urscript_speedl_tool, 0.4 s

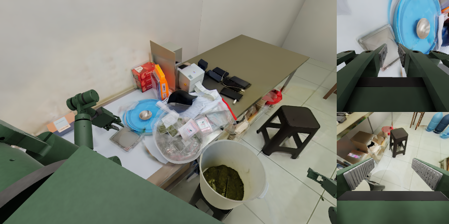R 669 747 282, 36 67 64, 87 0 -49, 85. L -320 769 595, 27 90 33, 84 -39 39, 28. Base. Head 26 48. Camera 888, -2 73 68, 100 3 0

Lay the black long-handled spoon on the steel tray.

speedl(in_tool([0.000, 0.000, 0.000, 0.00, 0.00, 0.00]), a=5) # right
rq_move(0) # right
speedl(in_tool([-0.080, -0.250, -0.074, 0.35, -0.32, 0.84]), a=5) # left
rq_move(166) # left
set_base([0.000, 0.000, 0.000])
set_head([0.00, 0.00])
